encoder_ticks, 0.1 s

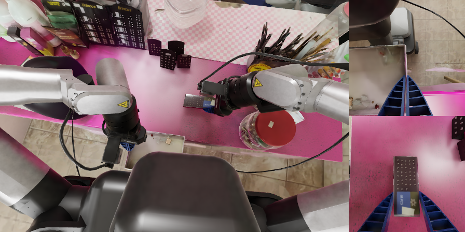R joints 37 -148 -37 -118 29 -34 27, 338 -116 52, 5 46 -89, 100 -8 1, 47. L joints 52 150 73 -127 -40 -75 29, 151 143 82, -45 3 -89, 7 100 0, 3. Camera 134 -11 718, 21 2 -98, 8 -100 0
2464,367,1623,701,2378,1665,2355,47,2640,3753,2881,599,1595,1193,2379,3

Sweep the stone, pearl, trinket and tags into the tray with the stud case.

2464,367,1623,701,2378,1665,2355,36,2638,3752,2881,599,1596,1193,2380,0
